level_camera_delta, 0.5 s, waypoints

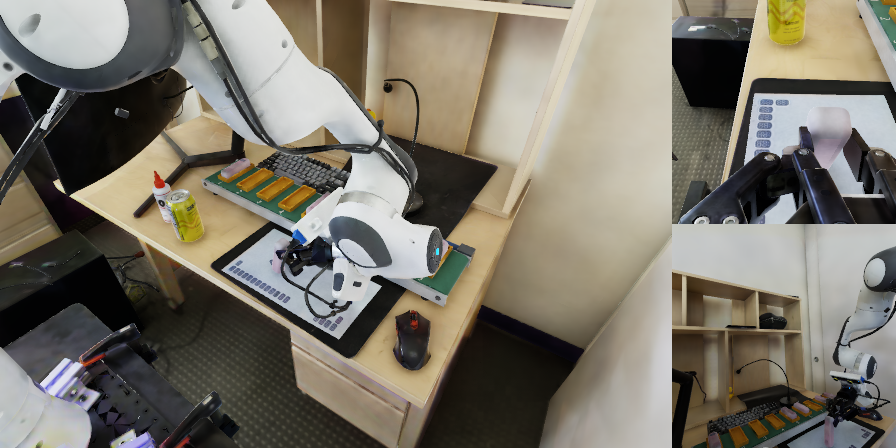R -108 548 573, -74 46 49, 56 2 83, 29. Camera 632, -1 64 77, 100 1 0

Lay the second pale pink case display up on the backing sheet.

R529524484501500499471
